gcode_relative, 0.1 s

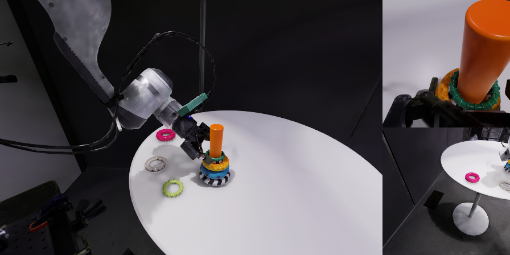R 606 -161 90, 28 -77 -57, -94 -34 0, 88. Camera 252 -417 428, 60 64 -48, 72 -69 -2

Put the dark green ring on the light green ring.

G91 G1 X0.0 Y0.0 Z0.0 A0.0 B0.0 C0.0 S84.4
